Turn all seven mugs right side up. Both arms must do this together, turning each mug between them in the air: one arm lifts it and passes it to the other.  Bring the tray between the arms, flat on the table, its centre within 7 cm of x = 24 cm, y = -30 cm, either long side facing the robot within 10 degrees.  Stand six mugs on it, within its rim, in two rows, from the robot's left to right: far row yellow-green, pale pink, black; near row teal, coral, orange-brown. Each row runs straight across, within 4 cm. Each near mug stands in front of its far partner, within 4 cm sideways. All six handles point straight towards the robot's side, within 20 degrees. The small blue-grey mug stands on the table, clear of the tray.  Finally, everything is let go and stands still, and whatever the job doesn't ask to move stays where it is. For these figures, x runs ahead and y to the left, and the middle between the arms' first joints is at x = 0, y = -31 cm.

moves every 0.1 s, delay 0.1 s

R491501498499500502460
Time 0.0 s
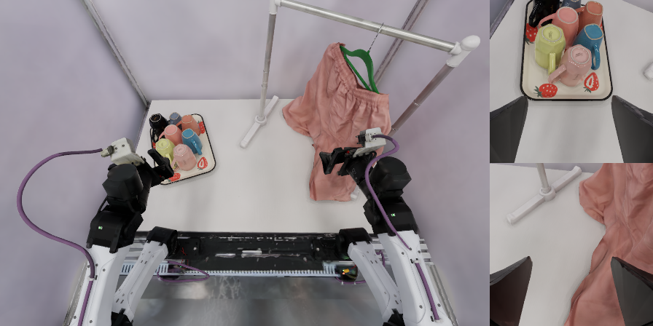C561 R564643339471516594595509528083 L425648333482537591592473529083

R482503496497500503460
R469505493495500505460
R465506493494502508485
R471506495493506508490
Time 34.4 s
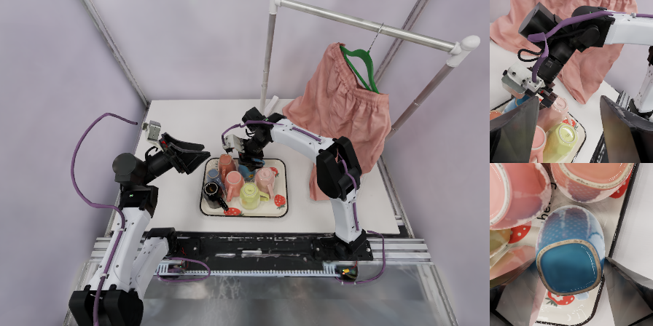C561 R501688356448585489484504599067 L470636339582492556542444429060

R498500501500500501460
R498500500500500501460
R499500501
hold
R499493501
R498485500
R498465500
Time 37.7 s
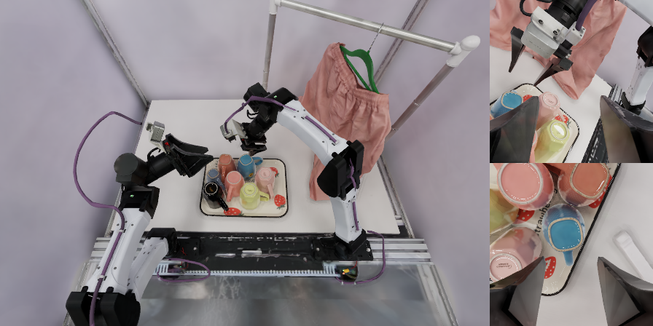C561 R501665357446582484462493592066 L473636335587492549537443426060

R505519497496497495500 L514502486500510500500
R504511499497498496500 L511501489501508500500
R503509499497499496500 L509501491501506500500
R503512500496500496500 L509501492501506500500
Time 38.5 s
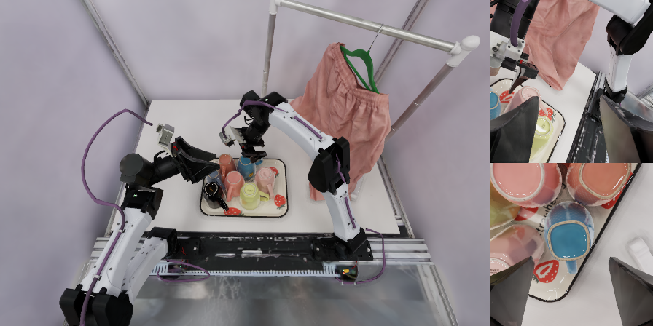C561 R501673358451584477458501591079 L479636329592493537527443422060

R505507497497500496500 L506501496500504499500
R505505496497500496500 L504500498
R505503496498500497500 L504500498
R504504496498500497500 L504501498
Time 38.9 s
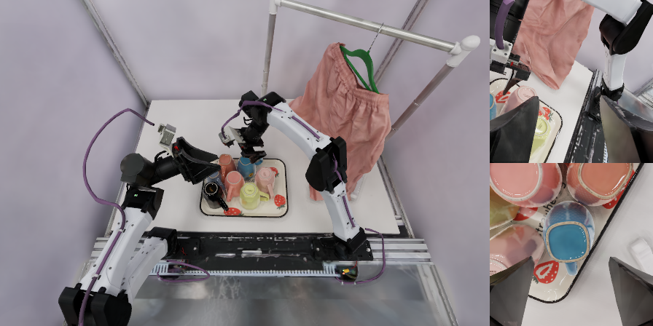C561 R500674359453585476458502591079 L480636328593492536525443422060

R505505495498500497500 L503502498
R505504496498500497500 L503502499
R504504496 L501503500
R503504497 L501503500
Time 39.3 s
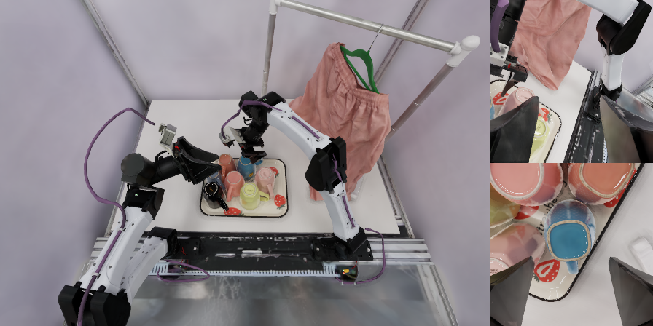C561 R501674358454585475458503590079 L480635328594492534524444421060

R501503498 L500503500
R501503499 L500504500
R500503499 L500504500
R500503500 L500504500
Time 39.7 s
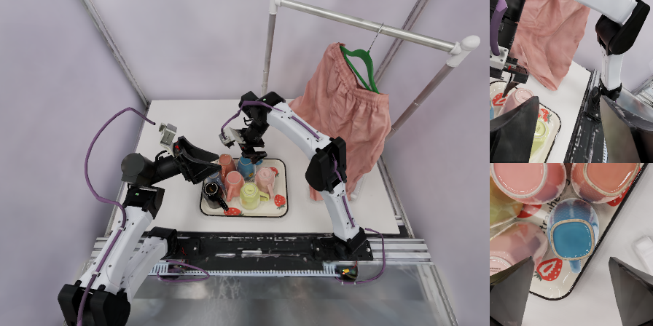C561 R501674358455585475458504590079 L480635328594491534523444420060

R500503500 L500504500
R500502500 L500502500
hold
hold
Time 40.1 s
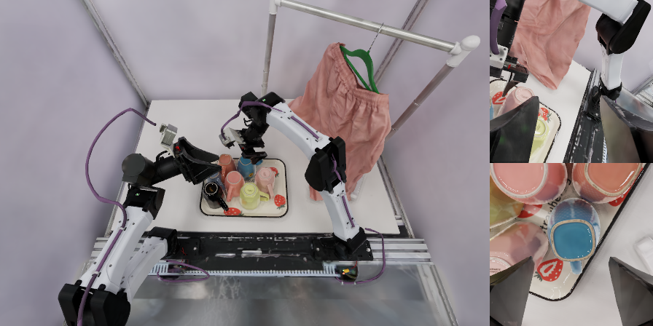C561 R502675358455586474458505590079 L480636328594492534523444421060

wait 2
R496500500500498501500
R492502499500496502500
R492508499500496502500
R492512500500497502500
R494515501501498503500
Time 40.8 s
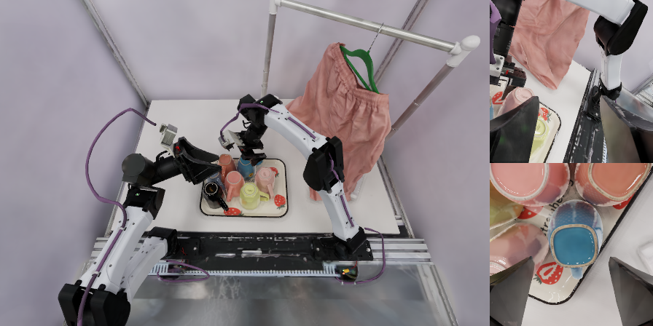C561 R501678357457586472456507589079 L480636328594492534523444421060

R495519502501499503500
R495513503502499504500
R492506506504500505500
R493503505504500505500
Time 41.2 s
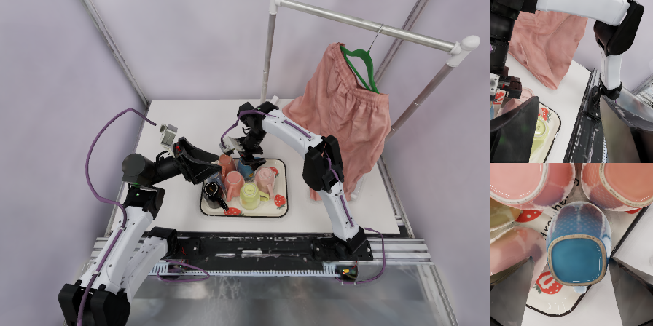C561 R501686356459586470455510589079 L480636328594492534523444421060

R493502505504500505500
R494498504503500505500
R494495504503500505500
R495494503503500505500
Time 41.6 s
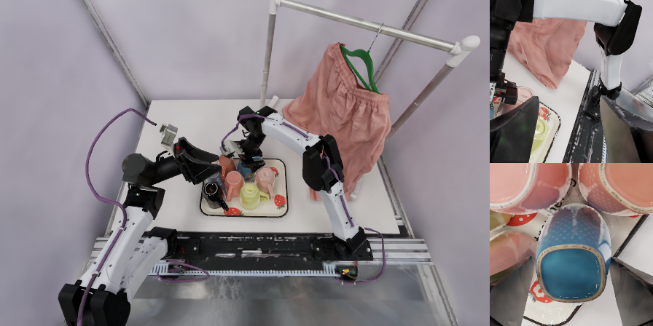C561 R501691357458586470454509589079 L480636328594492534523443421060

R495496503503500504500
R496495502502500504500
R496493502502500504500
R496494502502500504500
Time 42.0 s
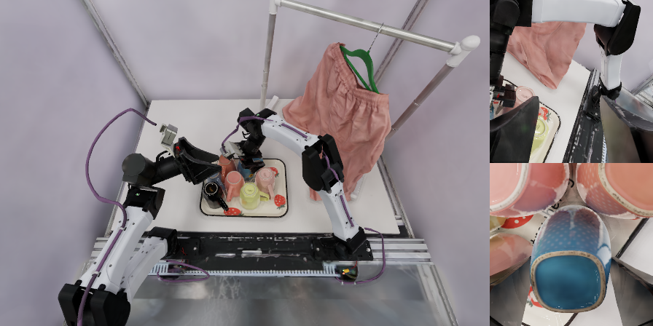C561 R501693357458586471454508589079 L480636328594492534523443421060

R496492502502500504500
R497490501502500504500
R497489501502500504500
R497488501502500504500
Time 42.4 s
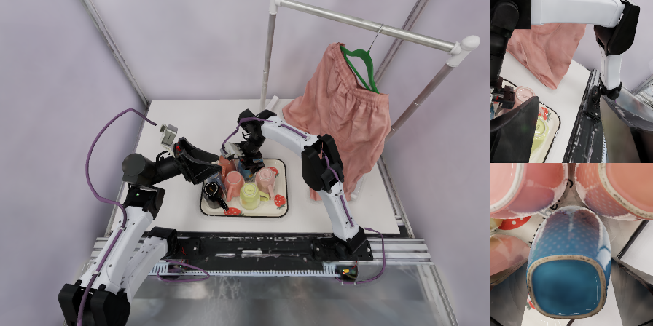C561 R500695357457586471454507589079 L480636328594492534523443421060

R497486501501500503500
R497486501501500503500
R497486501501500503500
R497486501501500503500
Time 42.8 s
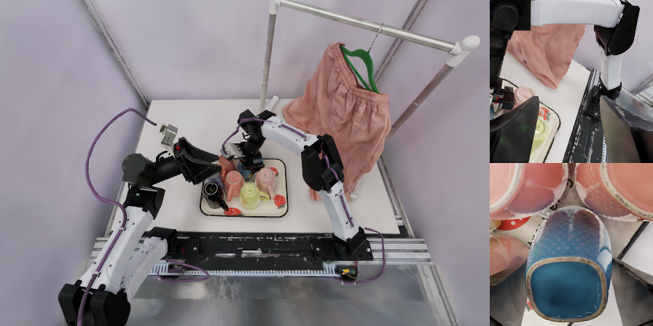C561 R501695357457586471454507589079 L480636328594492534523443421060

R497488501501500503460
R497492501501500502460
R498497501501500501460
R497497502501500501460
